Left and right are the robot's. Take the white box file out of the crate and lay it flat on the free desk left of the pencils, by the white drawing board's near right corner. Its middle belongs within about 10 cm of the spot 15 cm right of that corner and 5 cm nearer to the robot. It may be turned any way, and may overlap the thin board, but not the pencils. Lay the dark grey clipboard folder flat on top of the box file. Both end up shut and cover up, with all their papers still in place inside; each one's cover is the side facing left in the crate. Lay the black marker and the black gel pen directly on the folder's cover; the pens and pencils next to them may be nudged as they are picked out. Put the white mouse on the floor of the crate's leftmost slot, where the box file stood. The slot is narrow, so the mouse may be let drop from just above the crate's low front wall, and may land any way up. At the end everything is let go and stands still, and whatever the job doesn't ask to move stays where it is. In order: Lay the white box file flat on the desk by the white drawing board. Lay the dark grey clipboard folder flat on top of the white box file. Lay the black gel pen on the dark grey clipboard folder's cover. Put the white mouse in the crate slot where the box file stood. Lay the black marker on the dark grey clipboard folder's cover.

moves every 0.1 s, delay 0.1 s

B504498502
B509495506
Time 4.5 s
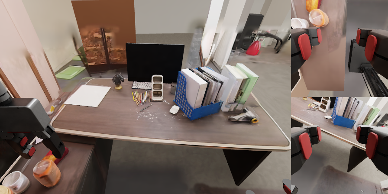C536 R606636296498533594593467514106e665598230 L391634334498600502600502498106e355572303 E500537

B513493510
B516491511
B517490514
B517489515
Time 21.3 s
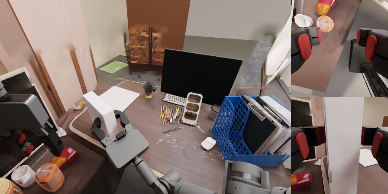C537 R444634383436484575576501565034e567613275 L393632330498600502600502498106e359570299 E500537

hold
R500501499500499500514
R501501499500498500508
R501501500500498500538
R501500500500498500538
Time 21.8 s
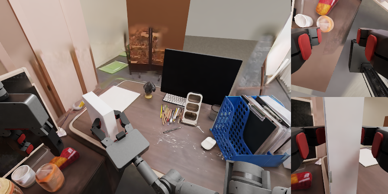C537 R444635383435485574575501566045e568613276 L393632330498600502600502498106e359570299 E500537

R500500499500497500537
R500501499500497500529
R504496496500497500531
R508493492499498499513e534521495
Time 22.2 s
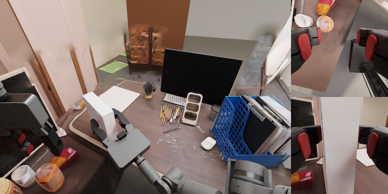C537 R444635382432485572573501568100e572615276 L393632330498600502600502498106e359570299 E500537

R514492487e542527487
R518492484498499498500
R518489481497499497500
R518488481497499497500
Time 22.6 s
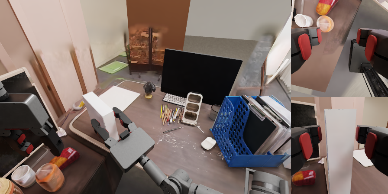C537 R449629377432487572572500569106e585623272 L393632330498600502600502498106e359570299 E500537

R510495487
R503501493
R499500496
R499499496
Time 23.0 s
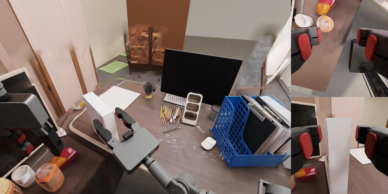C537 R453627374431490572572500569106e592628266 L393632330498600502600502498106e359570299 E500537

R499499496
R499499496
R499499497
hold
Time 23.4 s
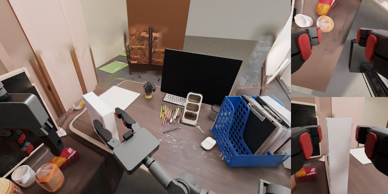C537 R453627374431490572572500569106e592628266 L393632330498600502600502498106e359570299 E500537

hold
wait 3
R500500501500500500482
R499501501500500500482
R499501501500500500481
